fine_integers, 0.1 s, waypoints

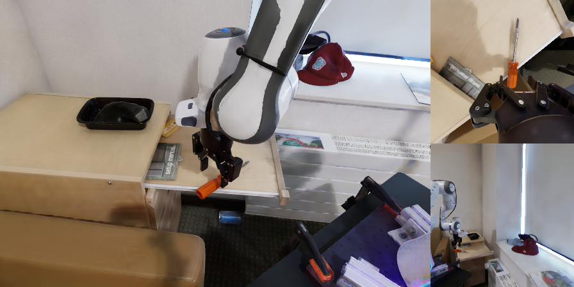R 429 165 12, 1 0 -100, -99 -17 -1, 67. Camera 78 429 480, 62 -46 -64, -56 -83 6
42943,16512,1247,-24024,20194,-104,6739

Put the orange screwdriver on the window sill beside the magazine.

43054,16678,-2553,-23791,20646,4,6653
